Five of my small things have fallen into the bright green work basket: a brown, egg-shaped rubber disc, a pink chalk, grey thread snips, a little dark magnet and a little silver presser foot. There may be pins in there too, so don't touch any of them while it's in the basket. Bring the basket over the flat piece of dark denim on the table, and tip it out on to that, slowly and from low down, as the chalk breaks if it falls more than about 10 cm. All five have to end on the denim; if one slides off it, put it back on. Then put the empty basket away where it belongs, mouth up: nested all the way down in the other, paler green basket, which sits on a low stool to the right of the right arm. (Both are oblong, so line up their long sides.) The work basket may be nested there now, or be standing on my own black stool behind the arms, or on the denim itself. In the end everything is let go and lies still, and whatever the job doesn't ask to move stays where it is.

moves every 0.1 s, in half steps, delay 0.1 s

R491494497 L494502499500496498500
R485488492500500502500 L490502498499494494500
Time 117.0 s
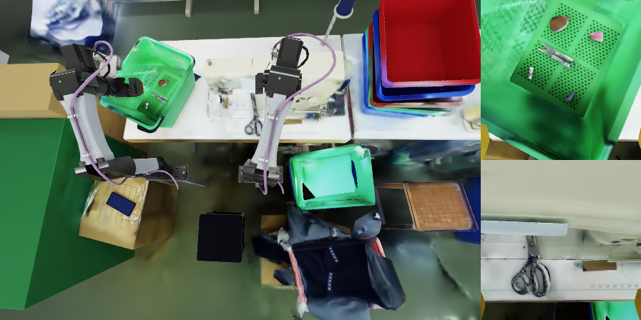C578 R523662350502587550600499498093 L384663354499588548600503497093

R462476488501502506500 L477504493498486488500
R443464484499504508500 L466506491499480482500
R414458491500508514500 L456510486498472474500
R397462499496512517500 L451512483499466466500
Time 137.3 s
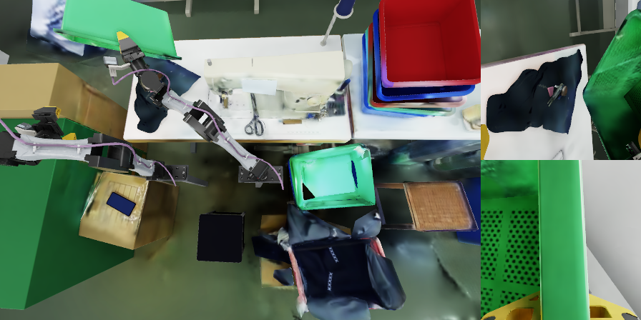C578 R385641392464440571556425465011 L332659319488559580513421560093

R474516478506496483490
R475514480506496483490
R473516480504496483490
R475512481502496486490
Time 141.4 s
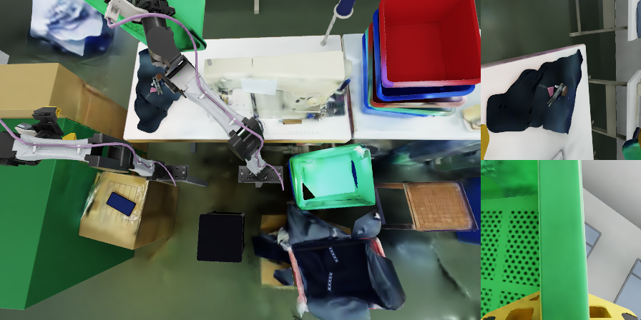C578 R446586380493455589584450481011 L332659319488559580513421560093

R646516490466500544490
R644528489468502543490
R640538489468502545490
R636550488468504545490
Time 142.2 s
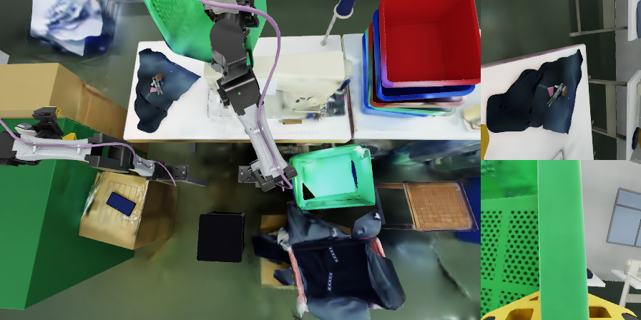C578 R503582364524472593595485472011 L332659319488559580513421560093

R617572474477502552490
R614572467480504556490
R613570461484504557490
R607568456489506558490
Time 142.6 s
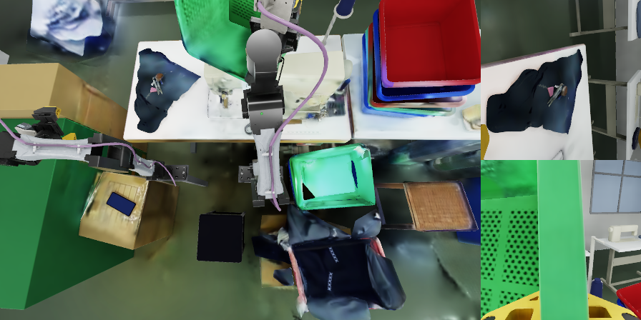C578 R528589353539486591592500460011 L332659319488559580513421560093

R598564453491506560490
R584560453494506557490
R578558456496506557490
R572564457498504555490
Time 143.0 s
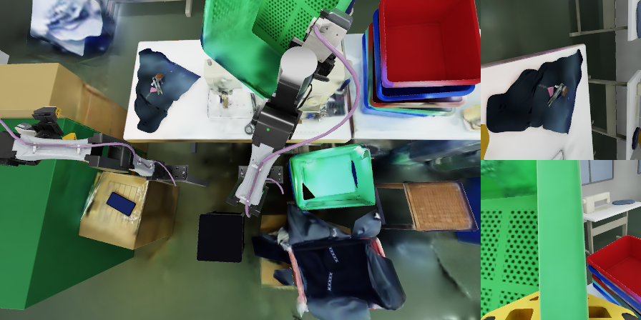C578 R547596339555500584582516446011 L332659319488559580513421560093

R574566457500506555490
R574572455500506555490
R574576453500504555490
R579588446500504555490
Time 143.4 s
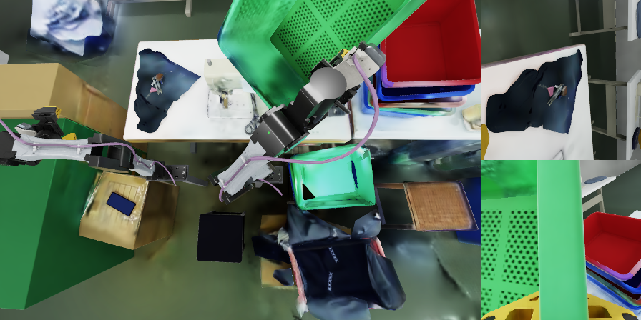C578 R561604324566511574569528434011 L332659319488559580513421560093

R588598442500504557490
R593612433500502557490
R596626427503502558490
R595638419504500556490
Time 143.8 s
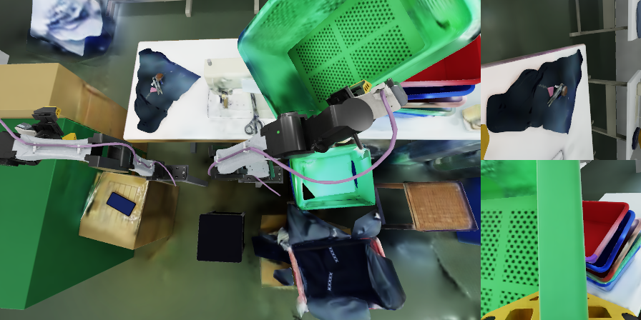C578 R573611308574521564556534424011 L332659319488559580513421560093

R594650413507500558490
R588658410508500555490
R577660410510500551490
R562662416511498547490
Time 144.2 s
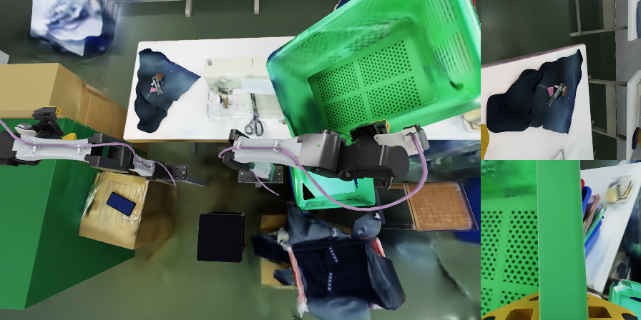C578 R589630289576536554541538417011 L332659319488559580513421560093

R557664419513496545490
R553670419512496543490
R549674420514496540490
R543676423514498538490
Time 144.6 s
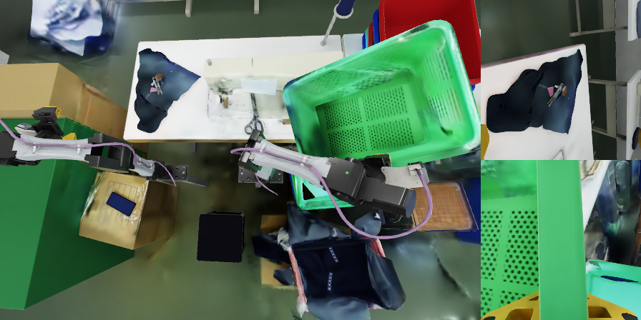C578 R598650273573549548533536413011 L332659319488559580513421560093

R539676423511500535490
R535678426509500533490
R531684425509502531490
R525688425507504531490
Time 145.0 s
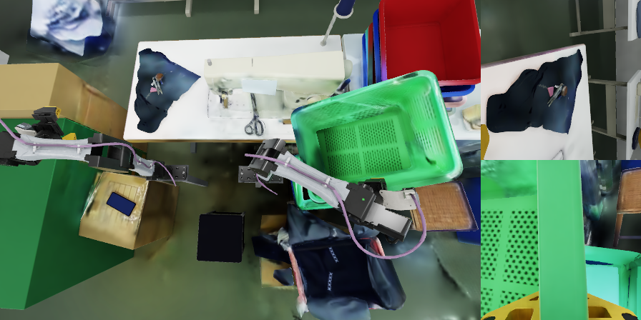C578 R605671258571557542528532409011 L332659319488559580513421560093

R522694428507506531490
R516696433507506531490
R513698437508506529490
R506704445510506529490
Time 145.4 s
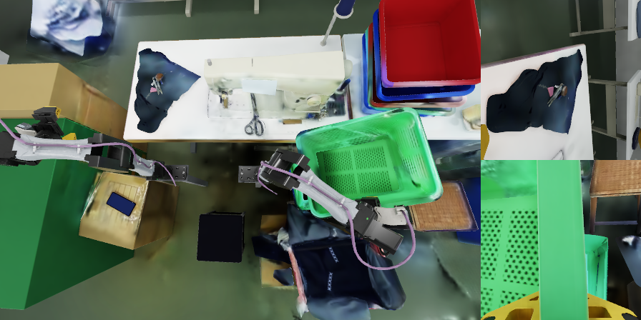C578 R611695243568565533522524405011 L332659319488559580513421560093

R501708451510506527490
R496714470512504527490
R492718485514504524490
R487712510519502521490
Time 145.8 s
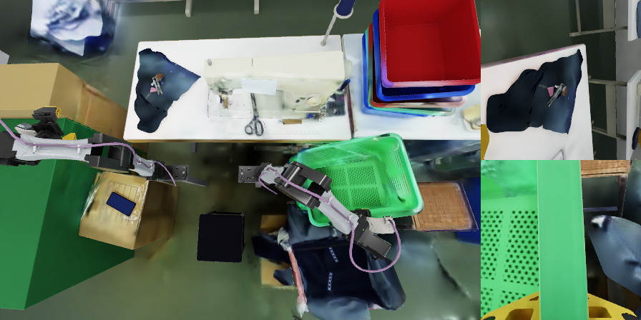C578 R614721233566571525519517403011 L332659319488559580513421560093

R482706527523502519490
R477682538525502519490
R476662544527502516490
R472638543525502519490
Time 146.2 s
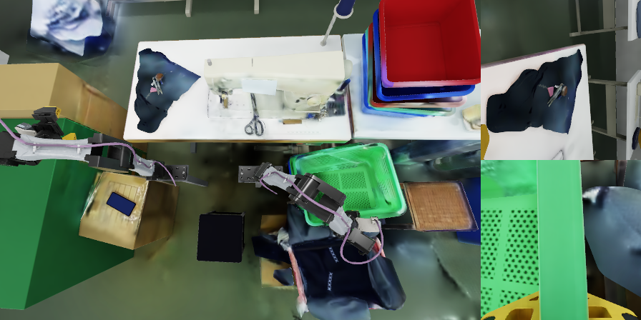C578 R617740231568569526519518403011 L332659319488559580513421560093

R464638542522504525490
R452628542521504533490
R445620541517504536490
R441614541518504538490
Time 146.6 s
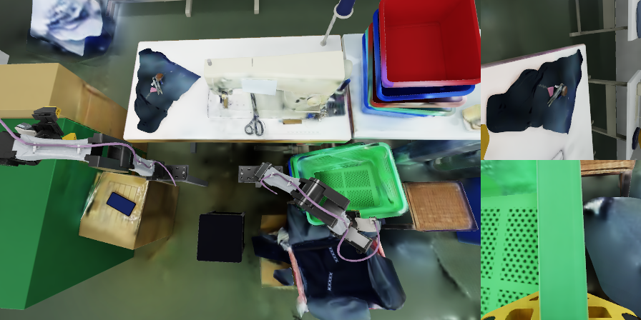C578 R620743232572564528521519404011 L332659319488559580513421560093

R441614541516504540490
R441614541518506540490
R441614541518506540490
R441608539516504540490
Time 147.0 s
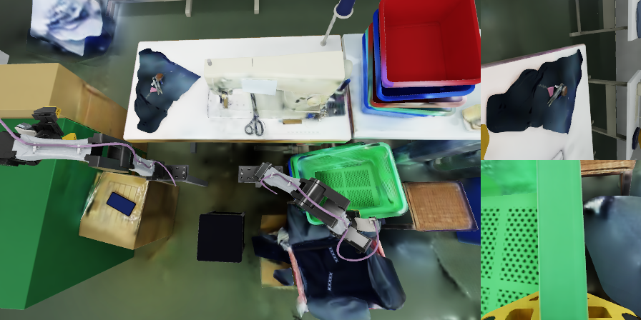C578 R619745233571564529519522404011 L332659319488559580513421560093

R448590534511502535490
R461562524506500527490
R472538518505500519490
R481522511504500514490
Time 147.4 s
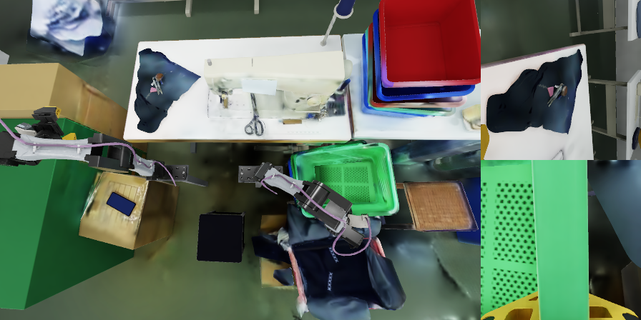C578 R615755236564571530517526405011 L332659319488559580513421560093

R485514506505500509490
R488508504505502507490
R494504503
R498500500
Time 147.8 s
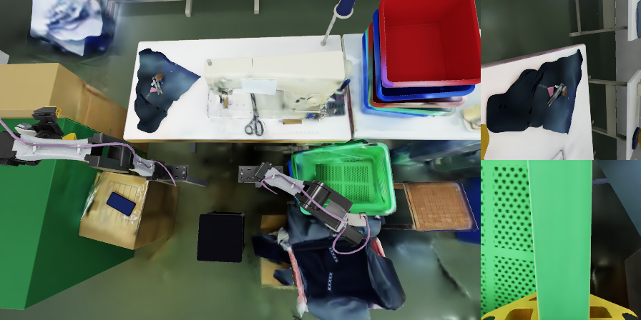C578 R613757237561573531516527405011 L332659319488559580513421560093

hold
R502496498
R504496497
R504496497
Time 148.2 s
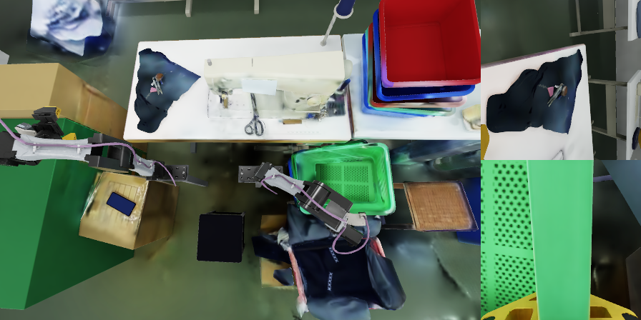C578 R612757237560573531516528405011 L332659319488559580513421560093

R504496497
R504496497
R504496497
R504496497
R502486498
R502478498500500502490
R498460500501498506490
R496442503500496512490
R494426503498492516490
R493414505497490521490
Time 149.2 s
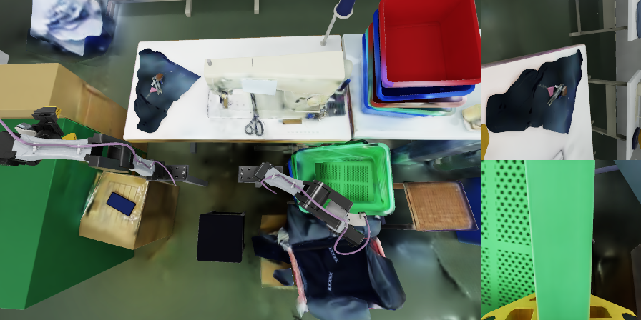C578 R611756238554577533513531406011 L332659319488559580513421560093

R489412508497486523490
R486414512499484522490
R482418517499482520490
R479422519501480520490
